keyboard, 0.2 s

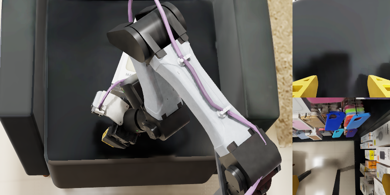R 568 619 -216, 47 88 4, 8 1 -100, 93. L 17 1200 433, -54 82 18, 32 0 95, 53. Camera 1236, 8 92 39, 100 -8 0

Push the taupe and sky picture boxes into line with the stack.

-
